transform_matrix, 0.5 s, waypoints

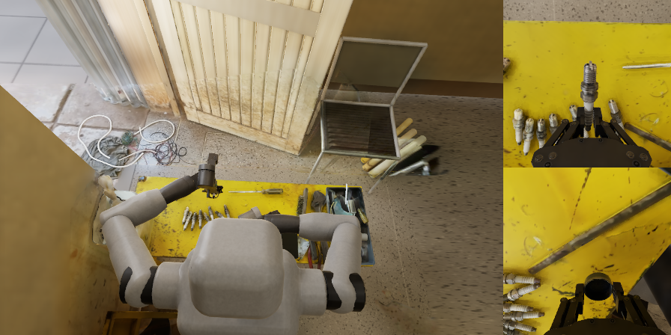R 234 -14 88, 1 1 -100, -87 -49 -2, 35. L 415 145 101, 14 0 -99, -3 -100 -1, 11. Camera -38 -11 1284, 44 -1 -90, 3 -100 2
right matrix: 0.486 -0.874 0.014 0.234 -0.874 -0.486 0.011 -0.014 -0.003 -0.018 -1.000 0.088; gripper: 0.035
left matrix: 0.989 -0.027 0.144 0.415 -0.028 -1.000 0.002 0.145 0.144 -0.006 -0.990 0.101; gripper: 0.011

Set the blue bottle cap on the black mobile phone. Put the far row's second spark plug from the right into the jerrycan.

right matrix: 0.383 -0.900 0.207 0.247 -0.922 -0.358 0.151 -0.062 -0.061 -0.249 -0.967 0.074; gripper: 0.000
left matrix: 0.951 -0.146 0.273 0.399 -0.179 -0.979 0.100 0.300 0.253 -0.144 -0.957 0.238; gripper: 0.000
